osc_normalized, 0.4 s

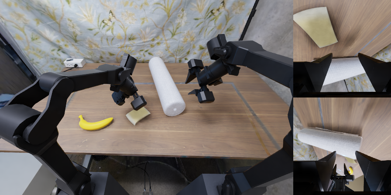R 371 -156 169, 35 38 -86, -89 -15 -43, 51. L 394 85 99, 45 -25 -86, 82 50 29, 69. Camera -50 21 542, 69 2 -72, 2 -100 -2

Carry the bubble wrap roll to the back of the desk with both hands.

[0.603, -0.090, -0.022, -0.100, -0.471, 0.243, 0.50, 0.388, -0.145, 0.183, 0.155, -0.420, -0.268, -0.25]
